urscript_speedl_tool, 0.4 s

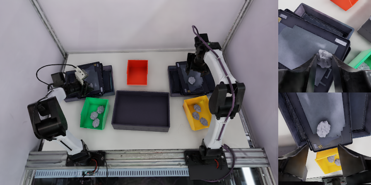R 287 791 600, 7 93 35, 98 -1 -17, 68. L -319 855 565, 65 46 61, 66 6 -75, 32. Camera 953, -3 85 52, 100 3 0

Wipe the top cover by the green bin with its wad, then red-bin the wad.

speedl(in_tool([0.000, 0.000, 0.000, 0.00, 0.00, 0.00]), a=5) # right
rq_move(54) # right
speedl(in_tool([0.003, -0.001, 0.001, -0.01, 0.01, 0.01]), a=5) # left
rq_move(219) # left
